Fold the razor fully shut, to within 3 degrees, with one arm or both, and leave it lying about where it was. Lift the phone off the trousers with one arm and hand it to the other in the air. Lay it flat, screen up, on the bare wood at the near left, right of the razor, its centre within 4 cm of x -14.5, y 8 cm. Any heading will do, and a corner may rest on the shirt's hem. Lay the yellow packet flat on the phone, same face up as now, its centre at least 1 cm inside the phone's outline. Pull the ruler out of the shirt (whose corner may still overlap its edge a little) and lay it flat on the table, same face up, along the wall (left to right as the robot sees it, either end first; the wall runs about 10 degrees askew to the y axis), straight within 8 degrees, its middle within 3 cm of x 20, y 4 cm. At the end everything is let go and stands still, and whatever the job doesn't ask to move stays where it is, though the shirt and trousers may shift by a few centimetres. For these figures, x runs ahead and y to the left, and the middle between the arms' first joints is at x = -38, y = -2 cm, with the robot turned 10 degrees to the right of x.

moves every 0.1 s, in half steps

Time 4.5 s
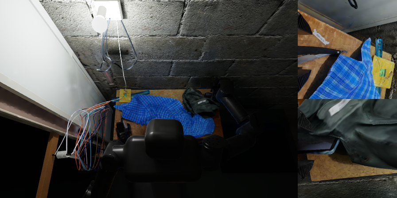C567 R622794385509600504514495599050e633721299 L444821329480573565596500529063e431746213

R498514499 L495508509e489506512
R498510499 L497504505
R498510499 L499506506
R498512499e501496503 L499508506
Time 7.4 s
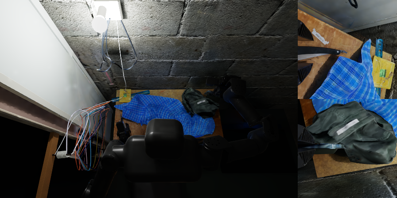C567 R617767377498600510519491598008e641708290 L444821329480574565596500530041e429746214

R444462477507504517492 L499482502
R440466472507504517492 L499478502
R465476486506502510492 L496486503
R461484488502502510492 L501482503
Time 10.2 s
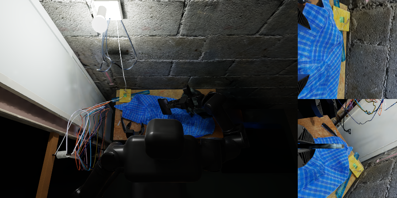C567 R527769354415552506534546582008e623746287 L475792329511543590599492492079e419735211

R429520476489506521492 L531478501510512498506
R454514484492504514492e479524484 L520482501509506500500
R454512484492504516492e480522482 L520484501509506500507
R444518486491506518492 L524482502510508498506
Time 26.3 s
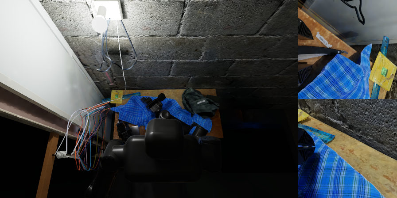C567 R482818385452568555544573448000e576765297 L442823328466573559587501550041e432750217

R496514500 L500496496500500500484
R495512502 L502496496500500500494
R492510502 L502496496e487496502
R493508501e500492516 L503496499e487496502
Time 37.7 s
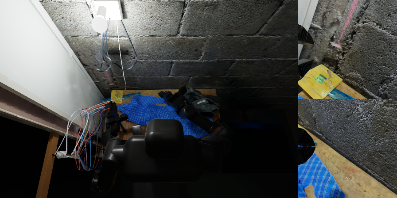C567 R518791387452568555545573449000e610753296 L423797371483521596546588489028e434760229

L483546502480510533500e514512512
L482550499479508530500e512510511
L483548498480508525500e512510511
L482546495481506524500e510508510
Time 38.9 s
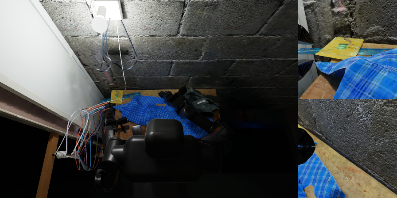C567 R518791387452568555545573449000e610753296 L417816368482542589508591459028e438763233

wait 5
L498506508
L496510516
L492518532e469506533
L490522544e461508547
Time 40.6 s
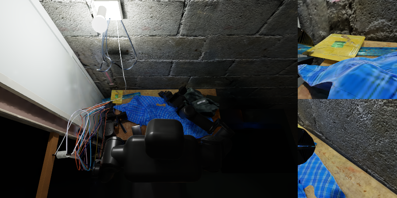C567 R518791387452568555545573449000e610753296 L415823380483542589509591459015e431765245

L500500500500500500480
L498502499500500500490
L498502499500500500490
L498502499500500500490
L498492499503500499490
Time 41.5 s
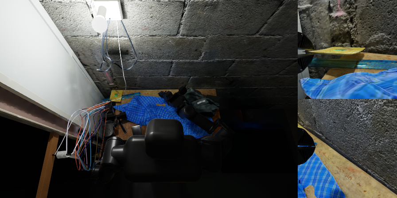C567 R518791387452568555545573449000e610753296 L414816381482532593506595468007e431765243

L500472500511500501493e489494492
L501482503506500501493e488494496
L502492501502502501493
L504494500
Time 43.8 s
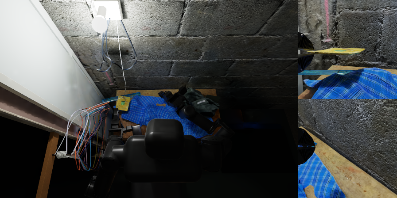C567 R518791387452568555545573449000e610753296 L433801356491516598501599484007e431752220

L538506434498508499493e489460460
L538506434498508499493e488460464
L538508434498510499493
L536508433498510499493
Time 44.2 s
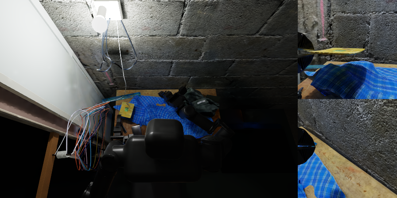C567 R518791387452568555545573449000e610753296 L440801343497516599501599484007e429744212

L534510432497510501493
L534512432497510501493
L533514434498512499493
L533516434498512499493
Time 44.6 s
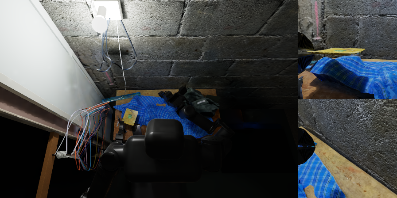C567 R518791387452568555545573449000e610753296 L447802330505516599500599484007e428736207

L531520430497512501493
L533520429497512501493
L531526430497512501493
L528530431497510501493
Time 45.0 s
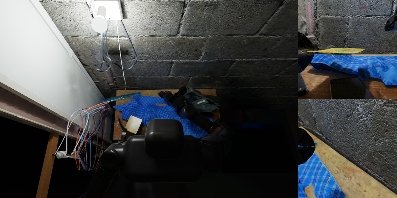C567 R518791387452568555545573449000e610753296 L453805317513515598498599485007e427731204

L526530435497510501493
L523540440497506501493
L521550443497504501493
L515538463
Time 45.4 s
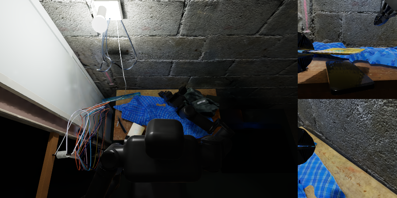C567 R518791387452568555545573449000e610753296 L457813306517516597497599484007e428731203

L508532481
L506534489
L506530494
L503520499
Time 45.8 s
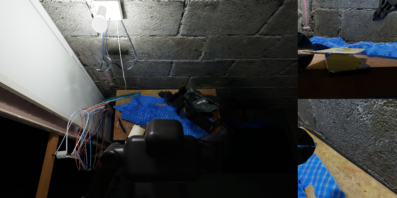C567 R518791387452568555545573449000e610753296 L458817304517516597497599484007e430733204

L502512501
L501508498
L502506496498500499514
L502506496498500499510
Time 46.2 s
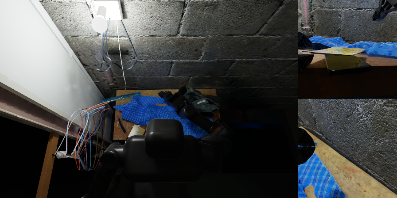C567 R518791387452568555545573449000e610753296 L458818304517516597497599484011e430734204

L501506498498500499508
L501504498
hold
hold
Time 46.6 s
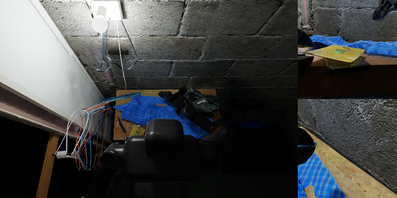C567 R518791387452568555545573449000e610753296 L458819303517517597497599484016e430734204

hold
L497502494
L493500487
L485494478
L476488469
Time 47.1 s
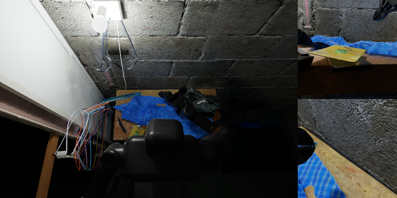C567 R518791387452568555545573449000e610753296 L457818301517516597498599484016e429733204

L473464479
L476440494
L473438524496494503500
L467444548492488502500
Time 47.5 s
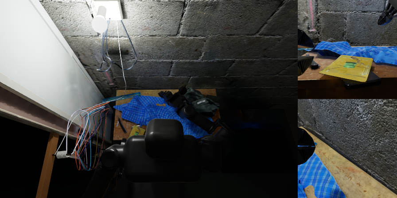C567 R518791387452568555545573449000e610753296 L451809302514520597498598480016e426724201

L466460563495484502500
L467480566494484503500
L468488569492484502500
L467486571495484502500
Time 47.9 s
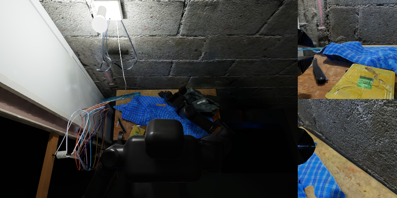C567 R518791387452568555545573449000e610753296 L445806313504527596499596473016e426724201

L467486571495484502500
L467488571495482502500
L466486572495482502500
L468488572494484503500
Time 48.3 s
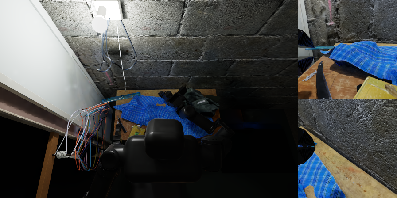C567 R518791387452568555545573449000e610753296 L437806328491535593501594465016e430733204

L468486572494484503500
L469488570495484502500
L470488573495484502500
L471492571495484502500
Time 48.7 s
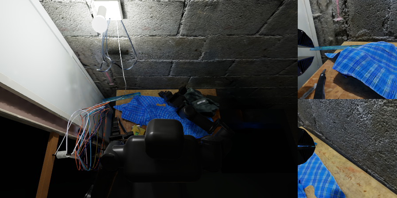C567 R518791387452568555545573449000e610753296 L430806341479541589504591459016e432744211

L471498571497486501500
L469510567496488503500e490554561
L468514564496488503500e486548565
L472516565496492503509
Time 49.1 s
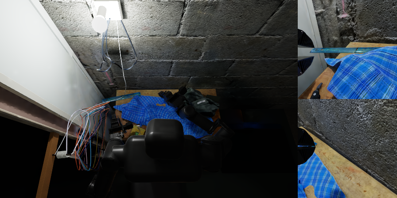C567 R518791387452568555545573449000e610753296 L424809354471544585507589456017e432755222

L470522564495492502509
L467524562496490503506
L479512539499494502500
L484512530499496502505
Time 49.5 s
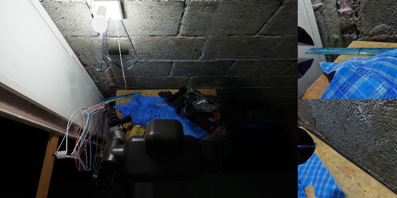C567 R518791387452568555545573449000e610753296 L419813364467546582508588454024e433761233

L481516531497494501505
L482514533497494501500e489514542
L487510529e486510535
L489508524499498502500
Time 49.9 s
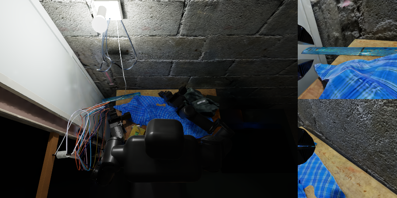C567 R518791387452568555545573449000e610753296 L416816370464548580509587452027e432764240

L491506518
L491504513
L492506511498498499500
L492504511
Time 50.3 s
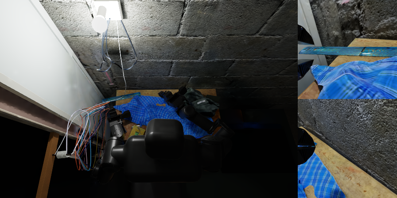C567 R518791387452568555545573449000e610753296 L415818372463548580510587452027e432765243

L492502514500496500500
L492506511
L496502507e492500511
Le488498505
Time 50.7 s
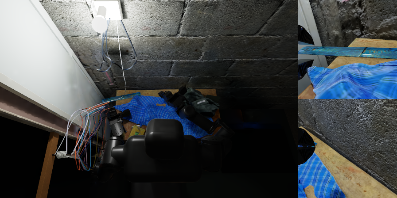C567 R518791387452568555545573449000e610753296 L414819374462549579511587452027e432766245

hold
hold
L497496501
L497496501
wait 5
L496506507
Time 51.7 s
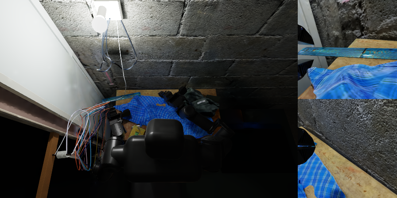C567 R518791387452568555545573449000e610753296 L414818375462548579511587452027e431766246

L492510514
L487520525
L481524531
L481522531
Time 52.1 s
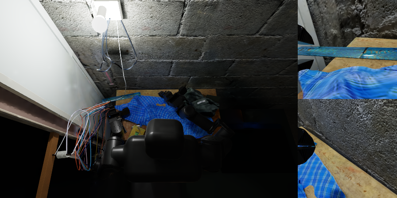C567 R518791387452568555545573449000e610753296 L412821379462548579511587452027e431767250

L482518529
L491510518
L494506508
L496508507
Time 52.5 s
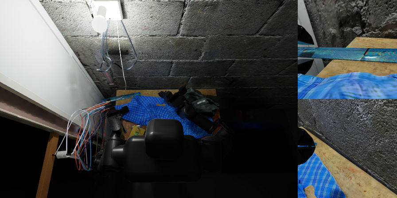C567 R518791387452568555545573449000e610753296 L409823383462548579511587452027e431767254

L497506505
L499504502
L500500500498500499472
L500494500498500499472
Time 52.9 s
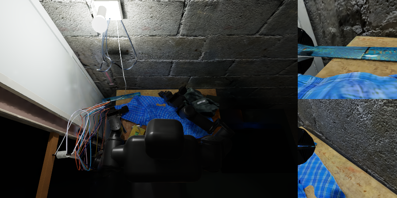C567 R518791387452568555545573449000e610753296 L409823384462548579511587452013e430767255

L500488500500500500481
L500496496497500501494
L501504494
L501506494
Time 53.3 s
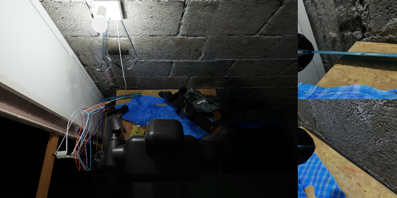C567 R518791387452568555545573449000e610753296 L409821384462548579511587452003e430767255

L502504496
L503502499
L503496504
L503492506
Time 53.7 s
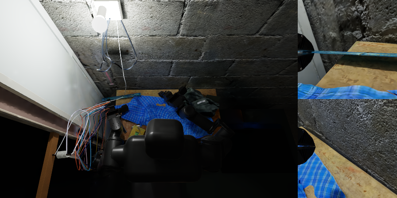C567 R518791387452568555545573449000e610753296 L409821385462549578511587451003e430767255

L502490508
L502490508
L500494504
hold
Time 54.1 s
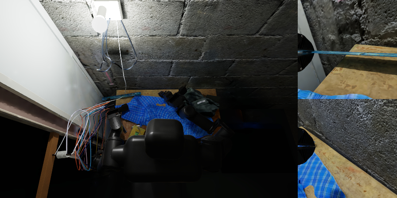C567 R518791387452568555545573449000e610753296 L409819386462549579511587451003e430767256

hold
hold
L511498506
L519498510497502501497
L541498522496506500497
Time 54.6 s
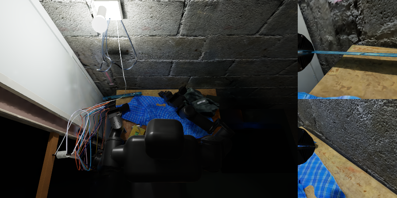C567 R518791387452568555545573449000e610753296 L412819387463550578510586450003e430768258

L553498528495508502497
L563498534493508501497
L565498535491508500497
L541496524496506500497
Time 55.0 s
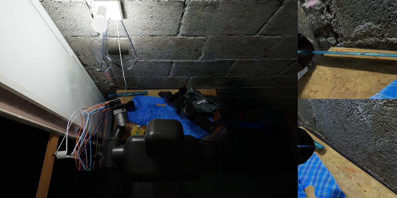C567 R518791387452568555545573449000e610753296 L423818394467553578506584445003e433769264

L542498523497506501497
L556502528492506502497
L547498523496506500497
L540496523497504501497e503498529
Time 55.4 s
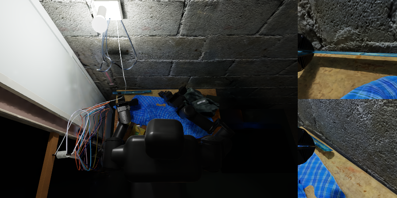C567 R518791387452568555545573449000e610753296 L432817398469556577503582442003e435769269

L547504523493506501497e506498535
L549504522496506500497
L538508514
L527512505
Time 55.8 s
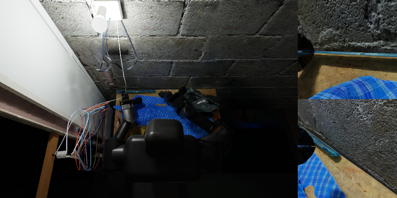C567 R518791387452568555545573449000e610753296 L440818402471557577502580440003e438770274

L514508503
L504504500e492496507
L504502500e490496506
L502500501499502502515
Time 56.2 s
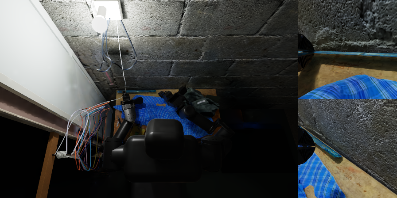C567 R518791387452568555545573449000e610753296 L441818402471558576502580440004e437769276

L502502501500502500515
L500502500500500500513
L501502498500500500506
hold
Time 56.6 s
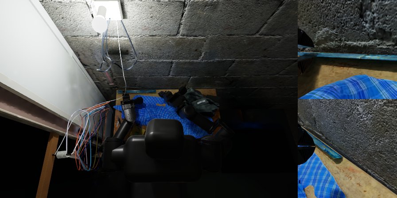C567 R518791387452568555545573449000e610753296 L441818402471557577501580440017e437769276

hold
hold
hold
L500502496
L501504494
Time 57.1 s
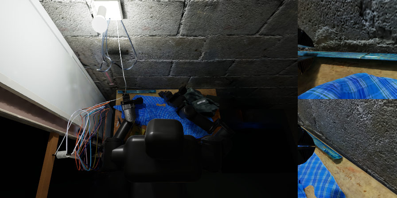C567 R518791387452568555545573449000e610753296 L441819401471558576501580440017e437769275

L500506487
L500506479
L502496471
L504486468
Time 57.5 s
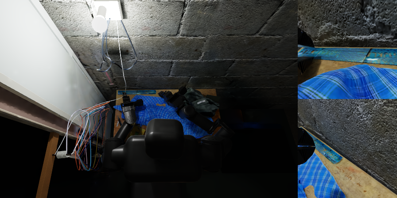C567 R518791387452568555545573449000e610753296 L442819397471557577502580440017e436769272

L514464469e480496482
L524448472e479494489
L533430481
L538428484
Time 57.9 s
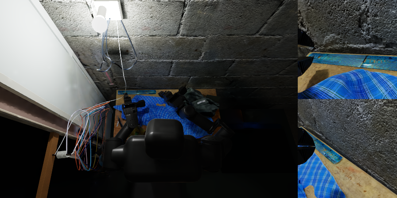C567 R518791387452568555545573449000e610753296 L447808391471558576501580440017e434769269

L528442490
L521458495
L507478499
L504490502
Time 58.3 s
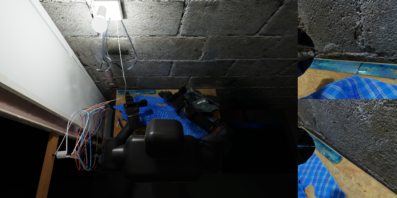C567 R518791387452568555545573449000e610753296 L450802390471558576501580440017e434769269

L499496502
L499496502
L499496502
L499496502
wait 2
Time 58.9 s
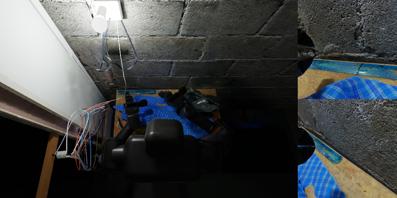C567 R518791387452568555545573449000e610753296 L450801390471558577501580440017e433769270

hold
hold
hold
hold
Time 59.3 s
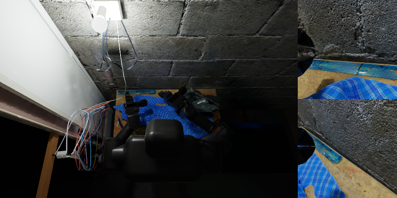C567 R518791387452568555545573449000e610753296 L450801390471557577501580440017e433769270

hold
hold
hold
hold
